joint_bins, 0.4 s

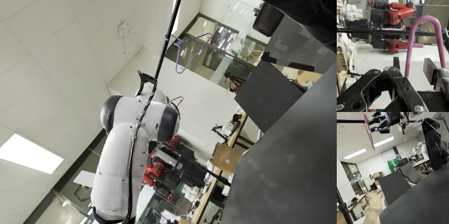R joints -46 73 97 -105 5 170 13, 698 361 574, 34 94 -1, 0 1 100, 40. Camera -60 -582 365, 68 71 17, 47 -24 -85

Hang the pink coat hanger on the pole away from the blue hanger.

109 128 132 115 129 123 129 115
